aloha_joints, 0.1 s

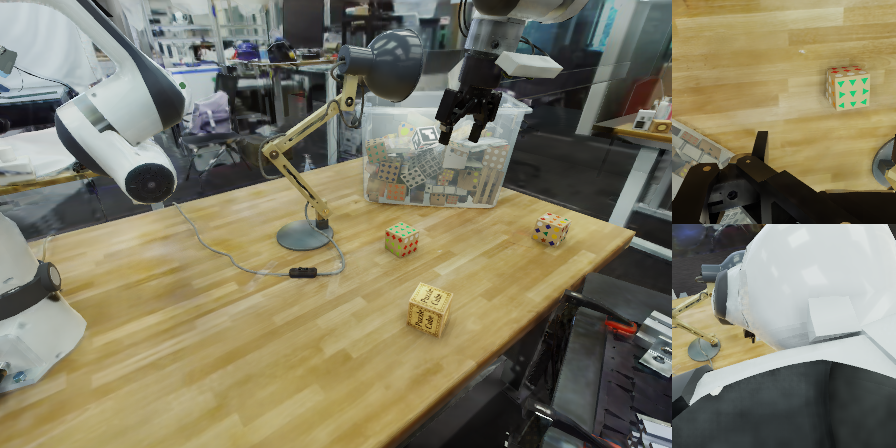R joints -25 -3 0 -137 11 140 -15, 472 -202 254, 13 7 -99, 34 94 11, 88. Camera 241 478 452, 56 -66 -50, -77 -63 -2
[-0.442, -0.046, 0.000, -2.391, 0.192, 2.436, -0.257, 1.00]

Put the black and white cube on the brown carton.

[-0.464, -0.004, -0.021, -2.289, 0.179, 2.359, -0.238, 1.00]
